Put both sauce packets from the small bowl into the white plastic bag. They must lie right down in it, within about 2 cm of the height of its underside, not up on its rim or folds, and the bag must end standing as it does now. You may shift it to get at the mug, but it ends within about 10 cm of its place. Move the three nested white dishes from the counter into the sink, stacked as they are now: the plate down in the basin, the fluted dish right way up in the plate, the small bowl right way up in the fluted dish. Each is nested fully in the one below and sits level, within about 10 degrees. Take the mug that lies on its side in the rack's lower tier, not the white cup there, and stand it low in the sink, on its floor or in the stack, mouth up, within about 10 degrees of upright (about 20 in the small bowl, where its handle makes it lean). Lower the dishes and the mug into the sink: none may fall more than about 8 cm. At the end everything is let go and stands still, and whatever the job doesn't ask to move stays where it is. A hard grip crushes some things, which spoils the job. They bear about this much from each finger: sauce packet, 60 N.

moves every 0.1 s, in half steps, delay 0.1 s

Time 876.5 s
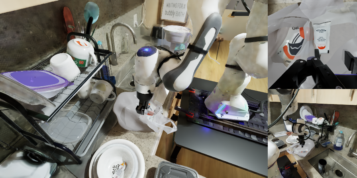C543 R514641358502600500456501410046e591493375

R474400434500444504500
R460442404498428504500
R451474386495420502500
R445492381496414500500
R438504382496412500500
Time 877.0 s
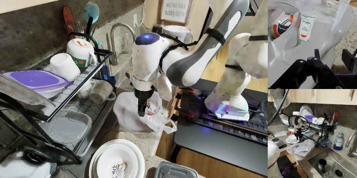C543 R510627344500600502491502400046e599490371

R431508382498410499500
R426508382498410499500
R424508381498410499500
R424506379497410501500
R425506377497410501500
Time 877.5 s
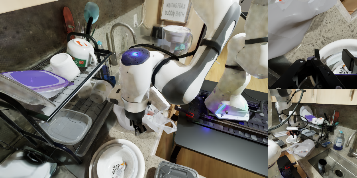C543 R501629322500600501545501411046e585495369

R423506376497410501500
R429506386498418499500
R432504397498426499500
R443502418498440499500
R452500436497452501500
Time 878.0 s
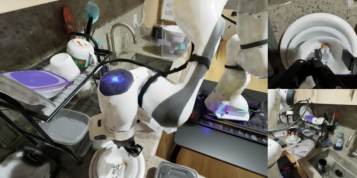C543 R491631301500600501583500444046e572504365

R462496460497468501500
R472494476497480501500
R480490487499488502500
R484488492498490504500
R486486493498492504500
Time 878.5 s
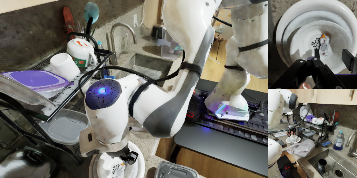C543 R487632296502600500590499456046e567509364

R488486494498492504500
R489488494498494504500
R495492497
R498496499
hold
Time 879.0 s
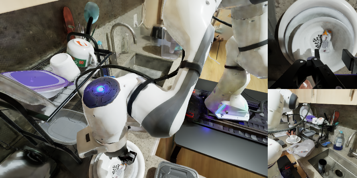C543 R486631295500600500591500459046e566510363

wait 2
R498524499496502491500
R495550497492504480500
R493572496487506473500
R490588493484506467500
R491588491485506472500
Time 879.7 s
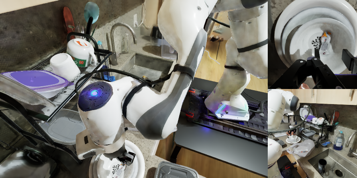C543 R486636295506600498591493459046e563513364

R496584487486506479500
R502574483490504485500
R508564481494504490500
R505554482494504495500
R502548483495504497500
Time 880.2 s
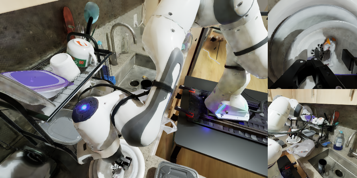C543 R487650295517598494589482458046e555523365

R498540486
R497534489
R494524490
R493516492
R493510492
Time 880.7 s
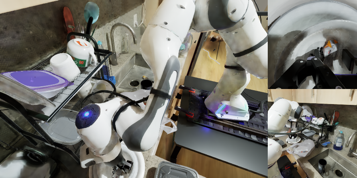C543 R488655294518598493589481458046e553527364

R494508495
R494508495
R494508495
R496508495497502501460
R498508495498502499460
R500508496498502499460
R505508496499502497467
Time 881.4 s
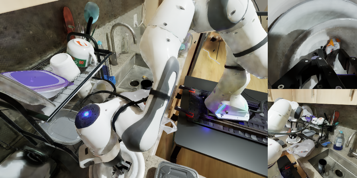C543 R486656294516598492589482458029e553527364

R506508497499500497475
R507508495499500497477
R508508497499500497477
R508506497499500497477
R508506497
R508506497
R507506499
R507506499
R507508499
R507506499
R507506499
R507506499
R507506499
R507506499
R507508499
R507506499
R507468499
R507428499
R506390501
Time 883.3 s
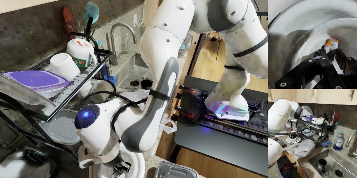C543 R486655293517598491588481457024e553526363

R507356508503500499490
R517340536504510500490
R528342562506520501490
R551376606511540501490
R572412642514558503490
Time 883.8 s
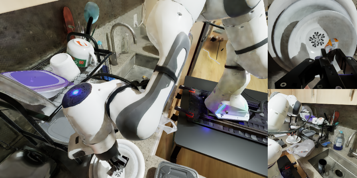C543 R485635293516598489586481452023e560517365

R592444665517570502490
R598464675518576505490
R600474679519580508490
R600476679520582508490
R602474675521582511490
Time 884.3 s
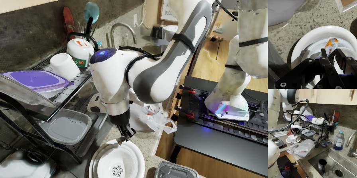C543 R494627317511599489558484420023e577501372

R601472673521582511490
R602474671521580511490
R601476670519580510490
R590506651518572509490
R581534630516562508490
